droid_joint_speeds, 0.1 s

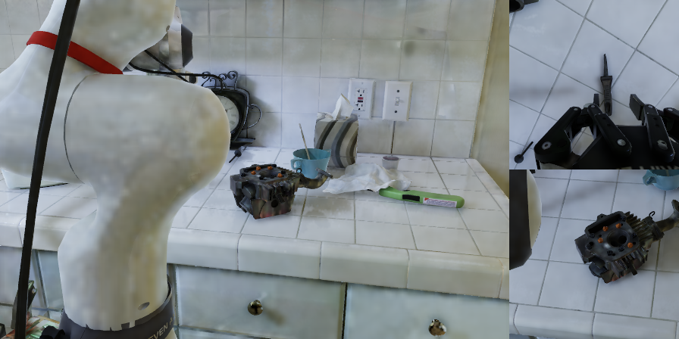R joints 4 26 20 -110 -12 134 -5, 570 244 78, -1 1 -100, -59 81 1, 51. Camera -369 -282 429, 89 30 -34, 32 -95 0

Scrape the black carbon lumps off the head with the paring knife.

[0.01, 0.10, 0.00, 0.06, -0.04, 0.03, -0.03, 0.42]
